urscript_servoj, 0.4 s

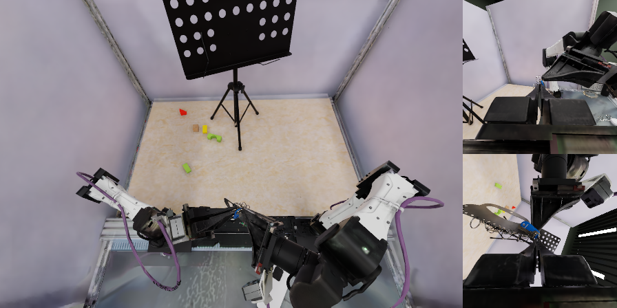R joints 128 72 84 -52 62 -78, -25 1 402, 46 83 -31, -20 43 88, 2. L joints -119 39 28 45 -38 28, -9 33 389, 24 -86 44, -95 -30 -6, 2. Camera -111 19 860, 48 3 -87, 0 -100 -4
servoj([2.2381, 1.2644, 1.4721, -0.9002, 1.0827, -1.3527]) # right
rq_move(250) # right
servoj([-2.0757, 0.6808, 0.4866, 0.7912, -0.6710, 0.4822]) # left
rq_move(249) # left

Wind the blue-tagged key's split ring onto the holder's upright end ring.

servoj([2.2183, 1.2518, 1.3775, -0.7376, 1.2065, -1.4558]) # right
rq_move(255) # right
servoj([-2.1123, 0.7801, 0.4915, 1.0006, -0.8123, 0.6158]) # left
rq_move(255) # left
